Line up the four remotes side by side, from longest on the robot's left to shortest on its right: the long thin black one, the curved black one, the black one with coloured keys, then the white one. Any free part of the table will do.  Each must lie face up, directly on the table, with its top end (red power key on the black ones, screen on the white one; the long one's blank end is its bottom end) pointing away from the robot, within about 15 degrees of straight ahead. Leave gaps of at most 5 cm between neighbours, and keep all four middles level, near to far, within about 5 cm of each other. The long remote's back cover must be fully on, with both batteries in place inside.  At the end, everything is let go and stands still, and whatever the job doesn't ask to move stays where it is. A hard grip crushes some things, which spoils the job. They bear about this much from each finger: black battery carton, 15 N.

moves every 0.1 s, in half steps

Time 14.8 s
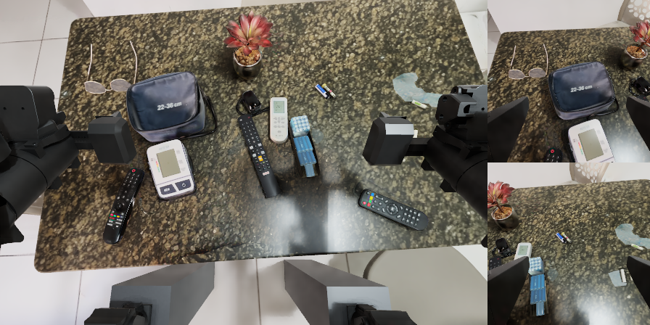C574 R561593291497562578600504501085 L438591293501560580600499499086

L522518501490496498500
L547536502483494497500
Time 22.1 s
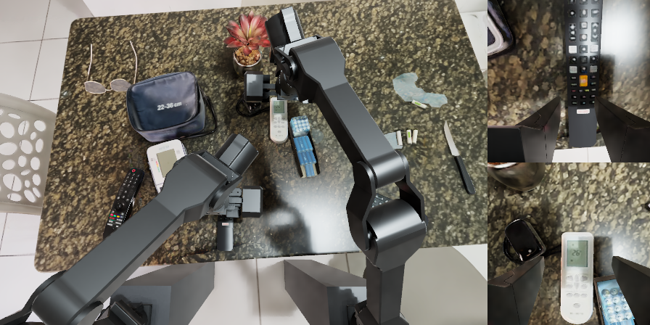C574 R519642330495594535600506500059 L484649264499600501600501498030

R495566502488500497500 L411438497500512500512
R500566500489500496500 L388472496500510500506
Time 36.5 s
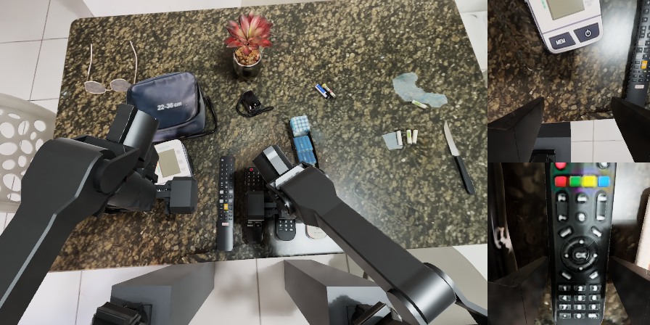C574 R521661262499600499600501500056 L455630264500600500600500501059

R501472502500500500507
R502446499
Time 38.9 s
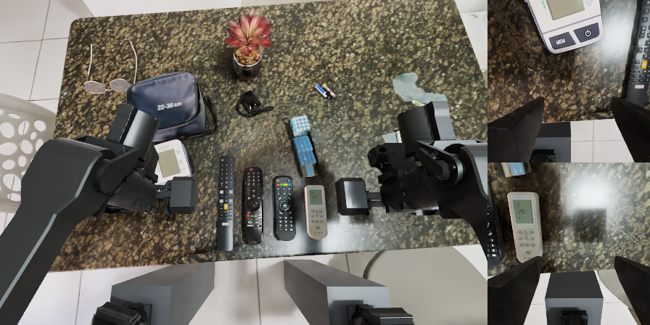C574 R560630262498600499600502500063 L455630264500600500600500501059

hold
hold
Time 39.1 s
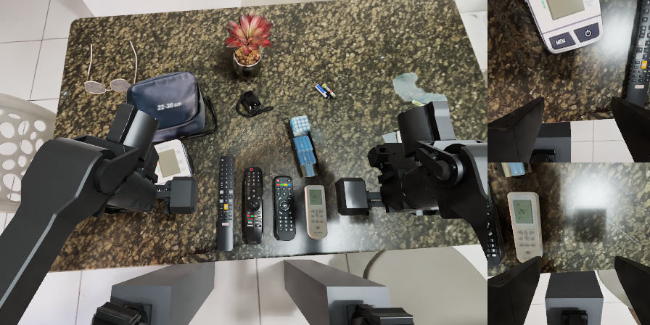C574 R560630262498600499600502500063 L455630264500600500600500501059

done
